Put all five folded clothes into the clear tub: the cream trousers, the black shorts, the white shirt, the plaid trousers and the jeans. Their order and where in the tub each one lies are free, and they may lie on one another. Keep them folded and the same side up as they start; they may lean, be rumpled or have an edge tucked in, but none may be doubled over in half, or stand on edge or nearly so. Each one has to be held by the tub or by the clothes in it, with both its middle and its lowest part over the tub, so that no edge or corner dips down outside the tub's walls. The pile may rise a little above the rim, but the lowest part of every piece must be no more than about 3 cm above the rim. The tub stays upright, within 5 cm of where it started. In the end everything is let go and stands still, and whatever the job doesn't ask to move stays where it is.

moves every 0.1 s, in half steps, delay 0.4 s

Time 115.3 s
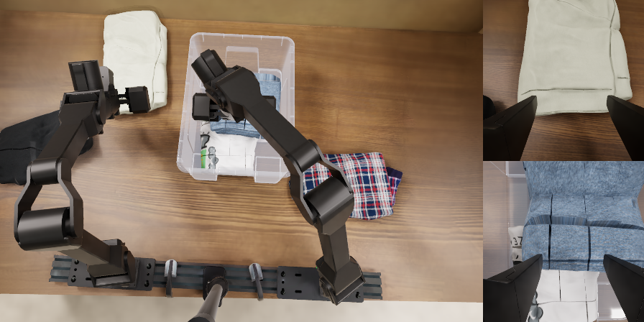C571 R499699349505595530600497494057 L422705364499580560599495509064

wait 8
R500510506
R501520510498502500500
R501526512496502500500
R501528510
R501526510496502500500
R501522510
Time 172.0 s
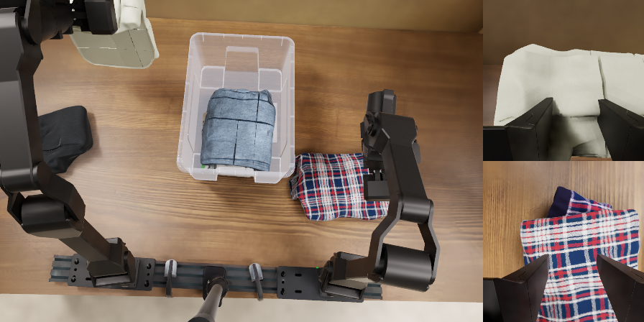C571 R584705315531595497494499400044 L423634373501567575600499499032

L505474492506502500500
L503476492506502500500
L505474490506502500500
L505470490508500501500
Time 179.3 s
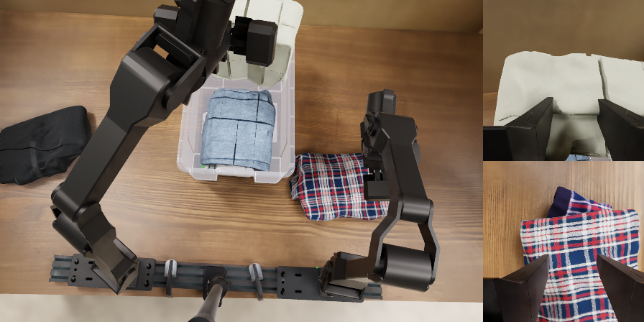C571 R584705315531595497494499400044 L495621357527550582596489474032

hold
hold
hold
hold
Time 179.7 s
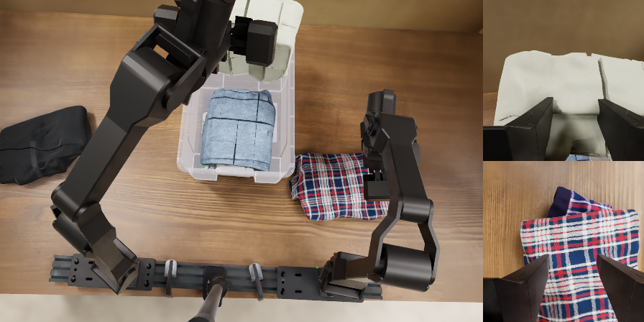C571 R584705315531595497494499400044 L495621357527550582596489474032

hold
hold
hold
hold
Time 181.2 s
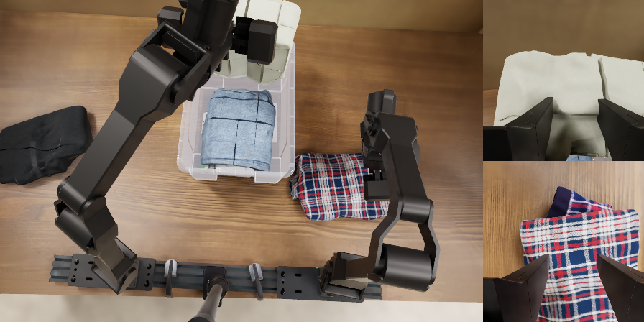C571 R584705315531595497494499400044 L495626361525552582597490477032

L501524518496496502500
L501524518496496502500
L499524518496496502500
L499522518496496502500
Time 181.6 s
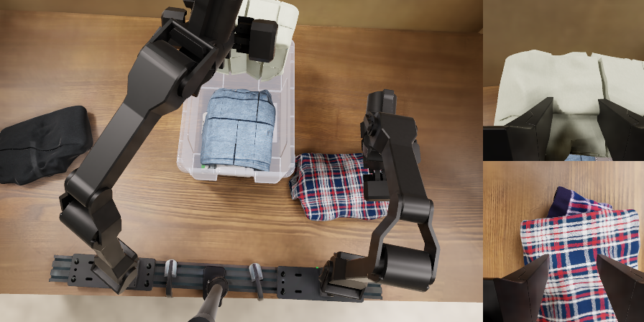C571 R584705315531595497494499400044 L496630364523554581597491479032

L499520516
L501520516498496502500
L499522518496496502500
L501524518496496502500
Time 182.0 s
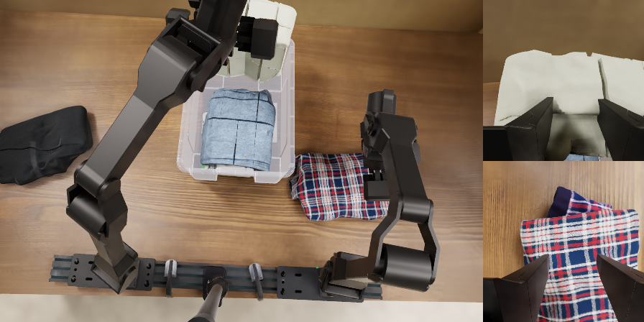C571 R584705315531595497494499400044 L496636368519558579598492482032

L499524518496496502500
L501524518496496502500
L501524520496496502500
L499520516
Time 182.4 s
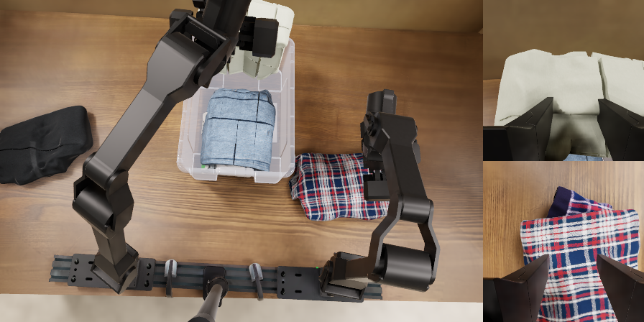C571 R584705315531595497494499400044 L496640370517559579599493484032

L499522512496498502500
L499526512494498504500
L503526510494498502500
L501526508494496502500
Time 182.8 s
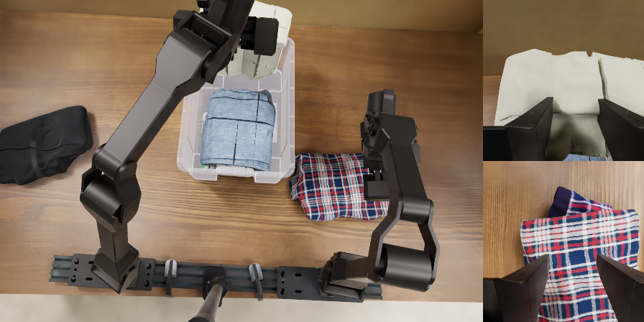C571 R584705315531595497494499400044 L496645374514562577599495487032

L499520508
L501518508496498502500
L499518508
L500510506
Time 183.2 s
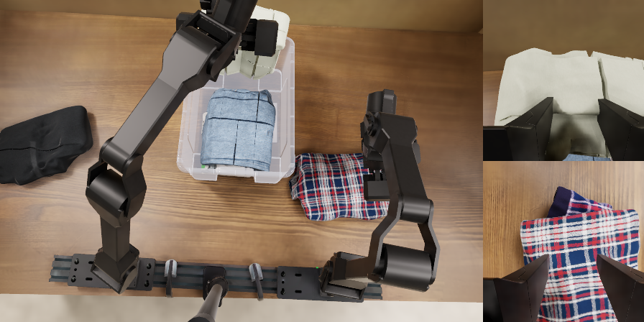C571 R584705315531595497494499400044 L496650376511565575599496488032

L498512502498498500500
L500512502
L500514502496498500500
L500512502
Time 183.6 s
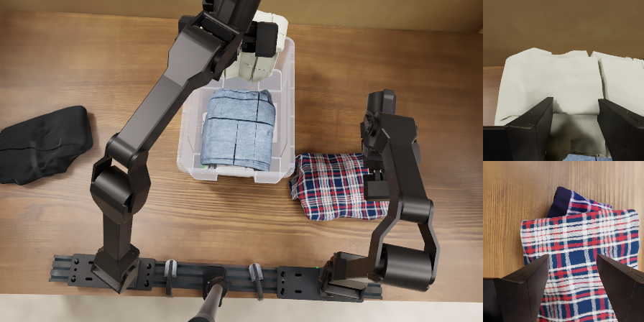C571 R584705315531595497494499400044 L496654377509567574599497490032

L498510502498500502500
L500510502
L500510502498500500500
L500510500
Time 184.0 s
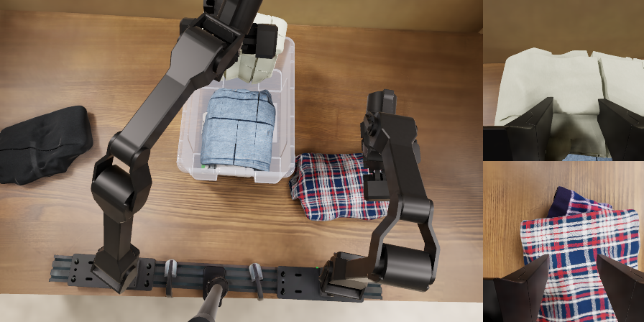C571 R584705315531595497494499400044 L496656378509568573600497491032

L500508500498500500500
L498508500496500502500
L500506502
L500508502
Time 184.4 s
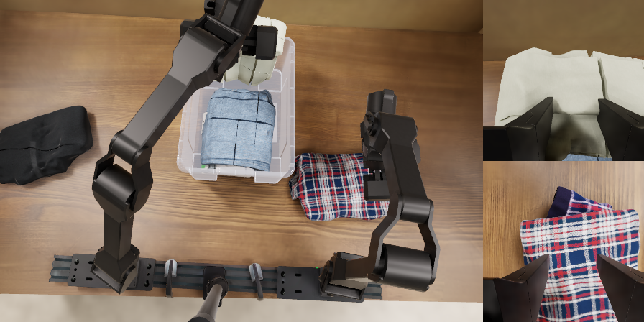C571 R584705315531595497494499400044 L496658378508569572600497491032

L500512502498498500500
L498510500
L498508500498498500500
L498506502
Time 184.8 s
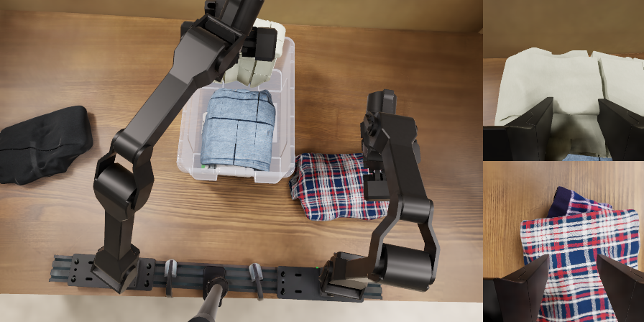C571 R584705315531595497494499400044 L495660378508570571600498491032

hold
hold
hold
hold
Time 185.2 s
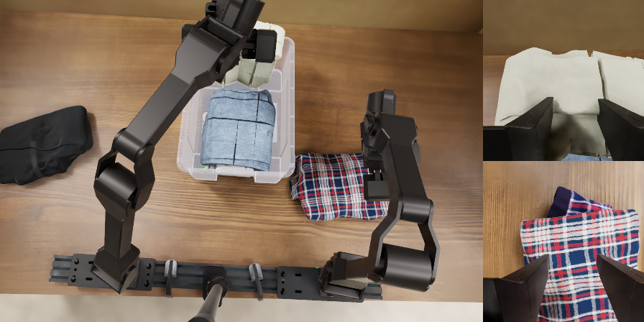C571 R584705315531595497494499400044 L496662378507571570600498492032

L499502488498500500500
L500506476494500500500
L500510470494500500500
L500510470494500500500
L500510470494502500500
L498510470494500500500
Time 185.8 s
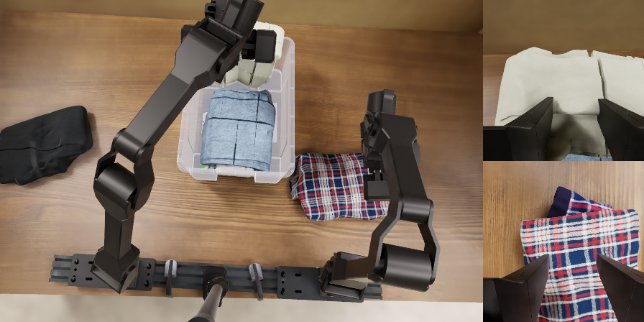C571 R584705315531595497494499400044 L495662377507572569600498493032

L498512468492500503500
L500510470494500500500
L499506482
L499508482496500500500
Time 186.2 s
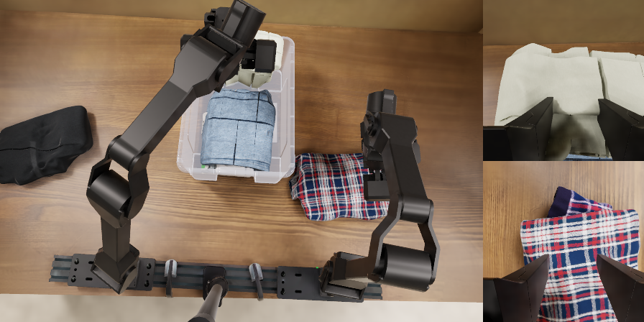C571 R584705315531595497494499400044 L495663371507574567600498492032

L498510476
L498512470494500500500
L500514470494500500500
L498512472494500500500
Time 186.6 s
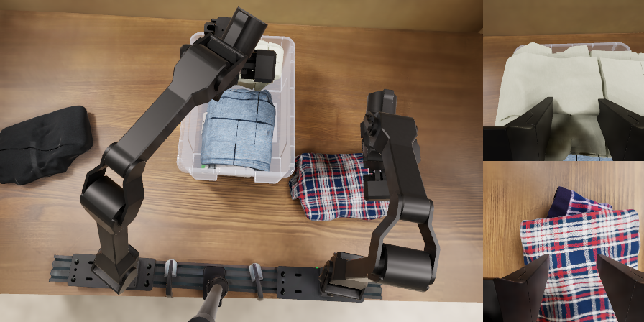C571 R584705315531595497494499400044 L495665366506576564600498493032

L500514472494502500500
L498512472494500500500
L498514470
L499508480
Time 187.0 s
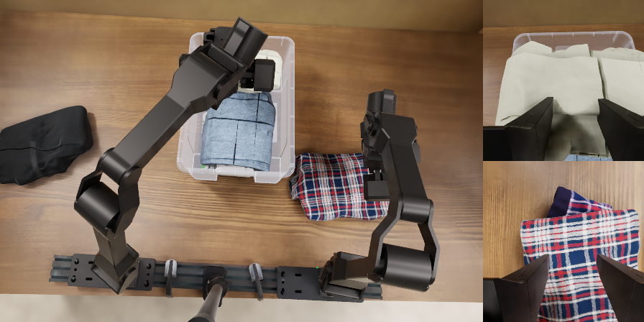C571 R584705315531595497494499400044 L494667360506579561600498493032

L499510484496500500500
L501516480
L500520476494502500500
L498520474
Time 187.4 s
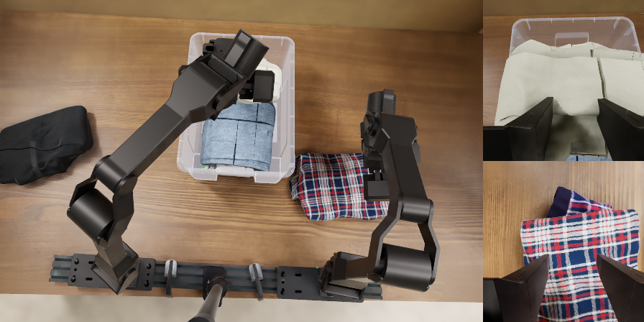C571 R584705315531595497494499400044 L494669355506580559600498493032

L498518476496500500500
L498520476494500500500
L500520476
L498520474496500500500
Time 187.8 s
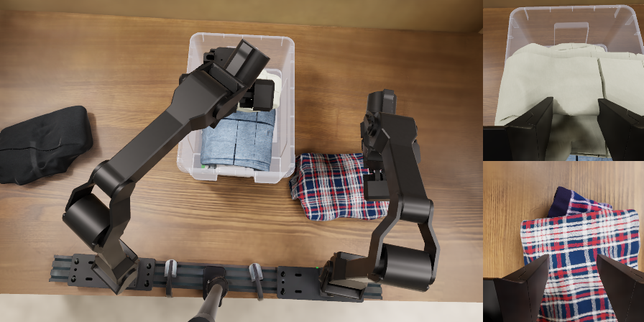C571 R584705315531595497494499400044 L494672351506582557600498493032

L499514484
L499514486496500500500
L499518484
L499524480496500500500
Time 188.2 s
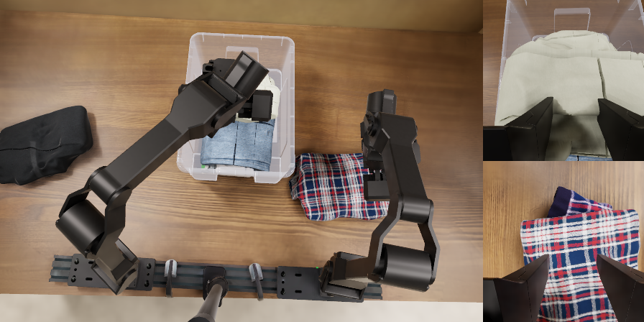C571 R584705315531595497494499400044 L493675347506583555600498493033

L501524478494500500500
L499524478
L499524480496500500500
L499524480494500500500
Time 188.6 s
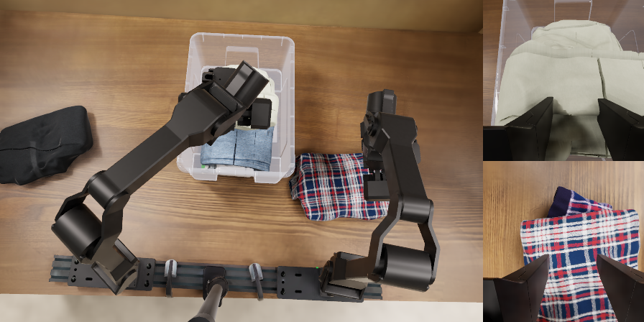C571 R584705315531595497494499400044 L493679343505585553600498493033

L499518484
L499522486
L499526486496500500500
L499528486
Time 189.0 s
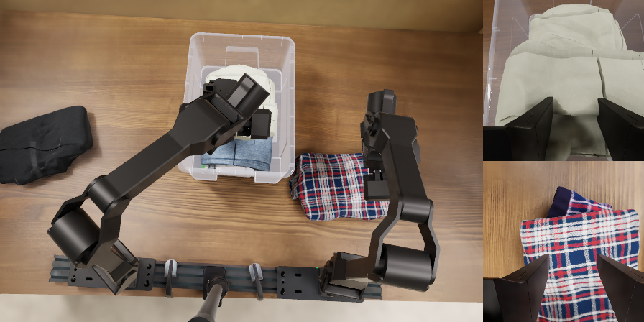C571 R584705315531595497494499400044 L493683339505586551600498493032

L499530486494500500500
L499532486
L499530486494500502500
L499528488
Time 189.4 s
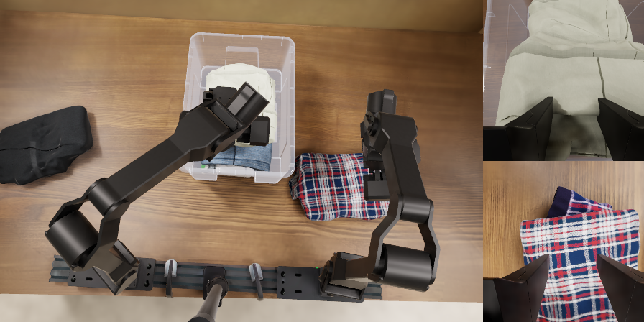C571 R584705315531595497494499400044 L493687336505587549600498493032

L499526490
L497530488496500500500
L497532488494500500500
L499530490
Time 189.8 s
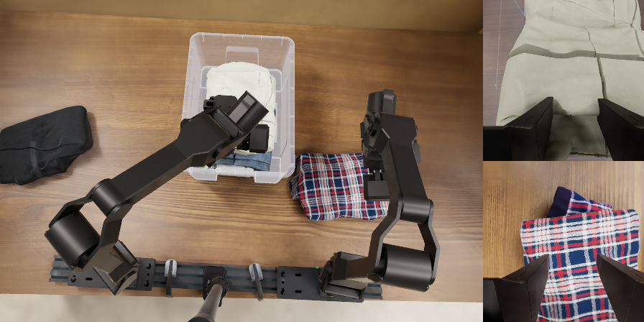C571 R584705315531595497494499400044 L493692334504588546600499494032

L499530490496500502500
L499532488494500502500
L497526490
L498514494498500500514
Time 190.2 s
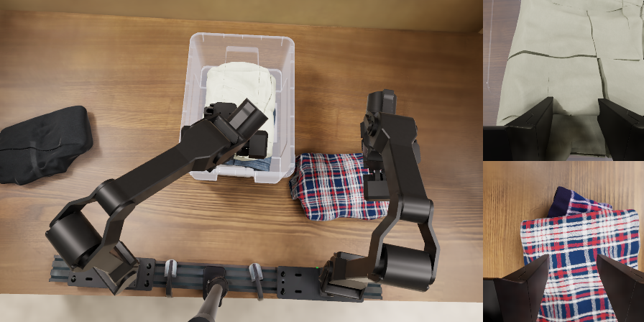C571 R584705315531595497494499400044 L492697332504589545600499494032

L500508496498500500512
L500504498498500502506
hold
hold
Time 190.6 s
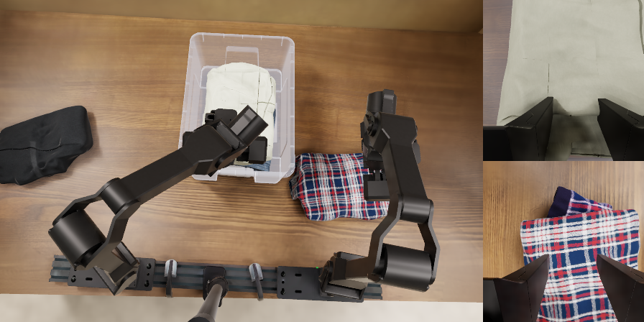C571 R584705315531595497494499400044 L492702330503590543600499494035

hold
L498490494
L497478492
L499472492
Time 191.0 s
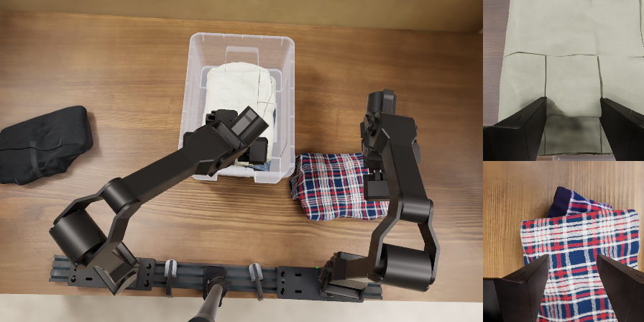C571 R584705315531595497494499400044 L492703330503591542600499494044

L499470492
L499470490
L499470490
L500476494
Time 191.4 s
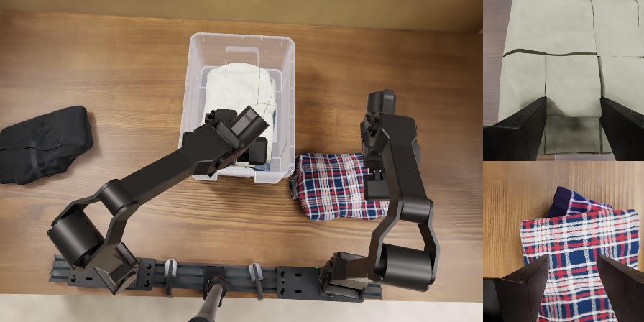C571 R584705315531595497494499400044 L492700329503591542600500494044

L502474494
L502472494
L499470492
L499470492
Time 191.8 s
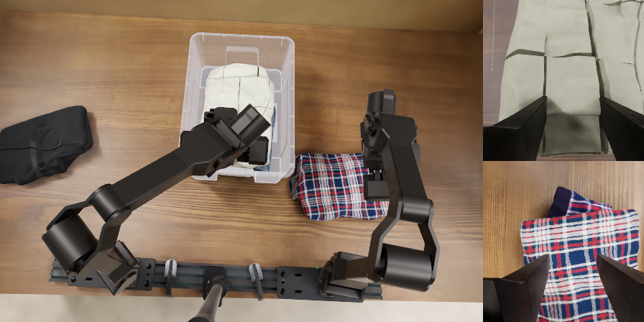C571 R584705315531595497494499400044 L492695327503591542600500494044

L500470494
L500470494
L497470492
L499474492
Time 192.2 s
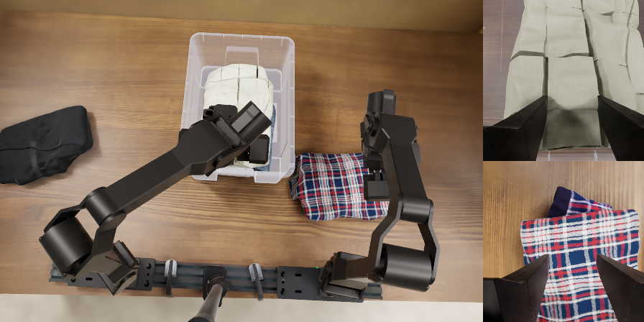C571 R584705315531595497494499400044 L492689326503591542600500494044

L500486496
L500496500
hold
hold
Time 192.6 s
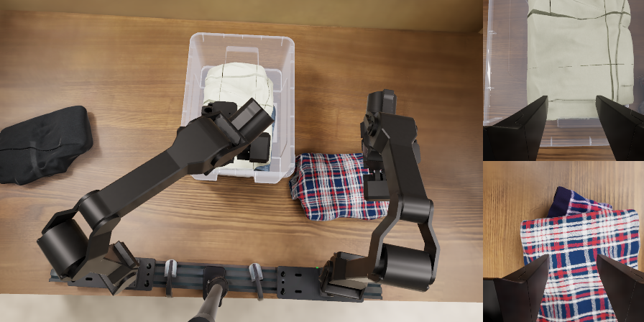C571 R584705315531595497494499400044 L492683325503591542600500494044

L498500500
L494500506
L491502511498504502500
L485502517496506506500
L481502521495508508500
L476504526495510508500
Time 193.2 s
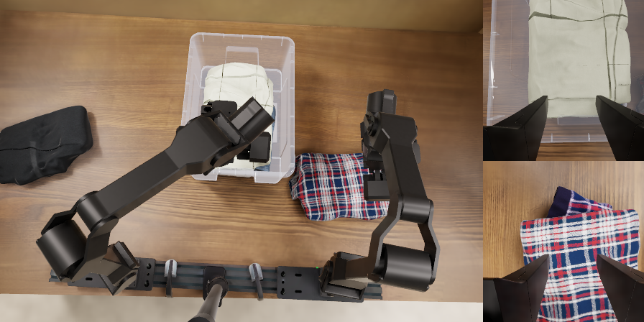C571 R584705315531595497494499400044 L492682325503591542600500494044

L470504530493512509500
L464504532493512511500
L460502535493514511500
L453504539491516511500
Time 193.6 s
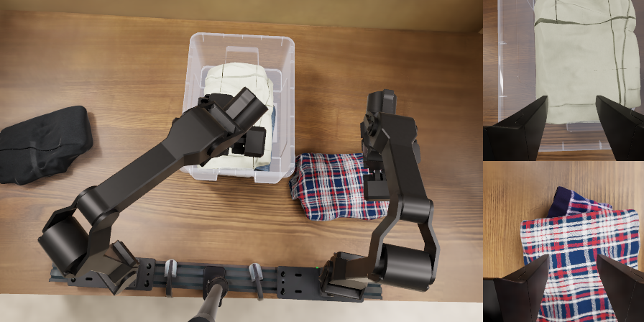C571 R584705315531595497494499400044 L489682328501592540599503490044

L449504540489518511500
L443506540489518511500
L439506540489520509500
L435506540488522507500
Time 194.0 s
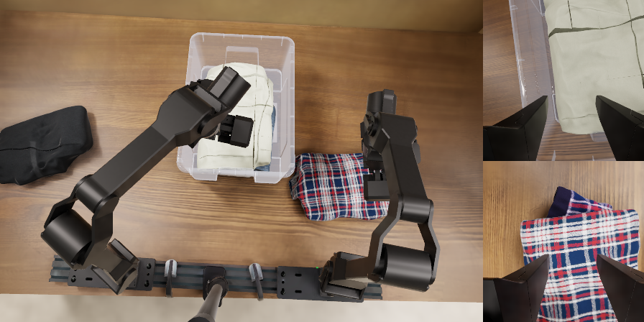C571 R584705315531595497494499400044 L481683335498594535598509481044

L430504539488522507500
L424506537488522507500
L420506535488524505500
L416504532490524503500
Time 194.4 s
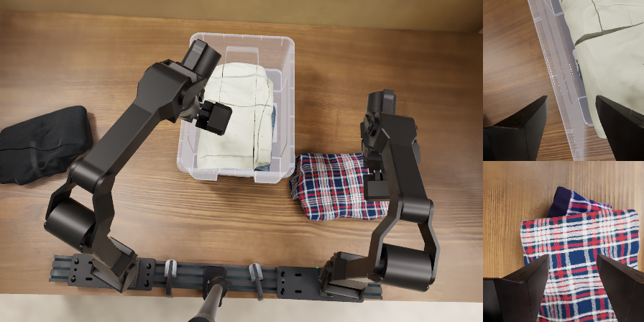C571 R584705315531595497494499400044 L469684344497596528594513467044

L412506528490524501500
L409506524492526499500
L409506520494526498500
L409504516494526498500
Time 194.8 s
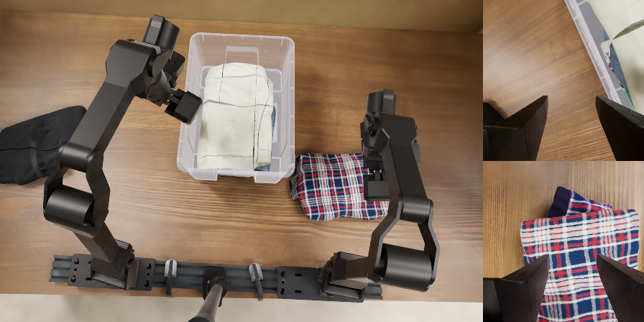C571 R584705315531595497494499400044 L454685352497598521587513452044

L406504510496524498500
L408504506498524496500
L406504502500524496500
L410502498500524496500
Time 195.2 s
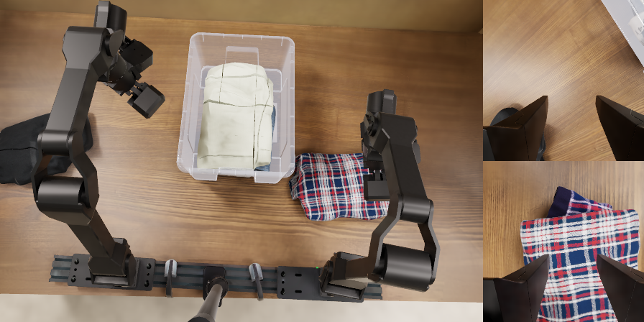C571 R584705315531595497494499400044 L436686357502599516577509437044

L413502494502522496500
L415504490504520496500
L421504487504520496500
L425504483504518496500
